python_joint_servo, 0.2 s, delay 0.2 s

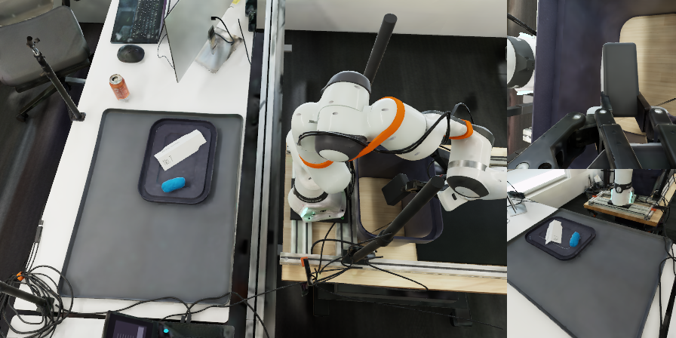R joints 37 14 131 -136 1 94 81, -37 -315 258, 29 48 -82, 8 -87 -49, 27. Camera -618 160 1478, 45 3 -89, 7 -100 0
arm.servo_j([0.638, 0.248, 2.283, -2.380, 0.026, 1.646, 1.419])
arm.gripper.move(0.027)

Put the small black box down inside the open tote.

arm.servo_j([0.634, 0.389, 2.298, -2.589, 0.014, 1.858, 1.346])
arm.gripper.move(0.000)
